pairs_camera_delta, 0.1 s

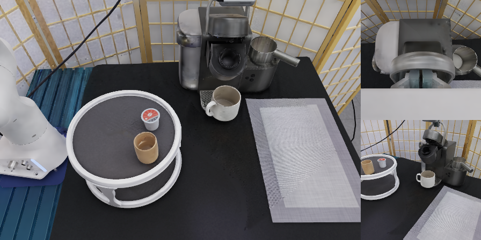R 134 -340 727, -2 15 99, 100 -1 3, 4. Camera 785, 0 -58 -81

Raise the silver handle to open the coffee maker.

position x=+3 y=-8 z=+0 rotation rx=-0.1 ry=+0.5 rz=+0.1 grip=-1
